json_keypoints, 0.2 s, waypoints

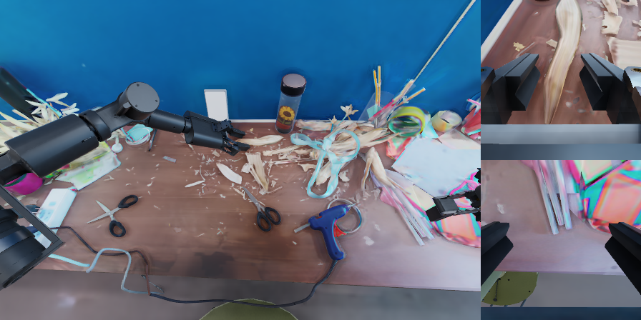R 401 -414 105, 1 0 -100, 4 -100 0, 78. L 666 37 20, 30 -69 -65, -94 -31 -12, 39. Camera 244 6 541, 55 6 -83, 5 -100 -4
{"right": {"points": [399.4, -414.3, 224.6, 399.4, -365.1, 104.8, 402.8, -462.6, 104.5]}, "left": {"points": [629.3, 120.5, 98.8, 638.0, 28.4, 17.0, 693.5, 46.3, 23.8]}}

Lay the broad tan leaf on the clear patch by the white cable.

{"right": {"points": [399.2, -416.3, 225.6, 399.3, -367.0, 105.8, 402.8, -464.6, 105.5]}, "left": {"points": [629.3, 120.7, 98.6, 640.4, 29.0, 17.3, 691.4, 45.7, 23.5]}}
